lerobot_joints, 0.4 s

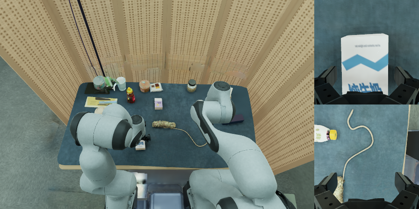R joints 0 -41 1 -153 0 112 45, 328 -248 313, -1 0 -100, -100 -1 1, 85. L joints -5 7 -10 -166 10 172 -72, 322 144 27, 0 0 -100, 3 -100 0, 85. Camera -150 32 1229, 55 0 -84, 0 -100 0
{"right_j1.pos": -0.4, "right_j2.pos": -40.6, "right_j3.pos": 1.1, "right_j4.pos": -153.5, "right_j5.pos": 0.5, "right_j6.pos": 112.3, "right_j7.pos": 44.7, "right_grip.pos": 100, "left_j1.pos": -5.1, "left_j2.pos": 7.2, "left_j3.pos": -10.2, "left_j4.pos": -165.7, "left_j5.pos": 9.6, "left_j6.pos": 172.4, "left_j7.pos": -72.1, "left_grip.pos": 100}

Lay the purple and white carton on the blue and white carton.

{"right_j1.pos": -0.4, "right_j2.pos": -40.6, "right_j3.pos": 1.1, "right_j4.pos": -153.5, "right_j5.pos": 0.5, "right_j6.pos": 112.3, "right_j7.pos": 44.7, "right_grip.pos": 100, "left_j1.pos": -2.9, "left_j2.pos": -4.6, "left_j3.pos": -16.2, "left_j4.pos": -158.3, "left_j5.pos": -2.6, "left_j6.pos": 153.6, "left_j7.pos": -63.9, "left_grip.pos": 100}
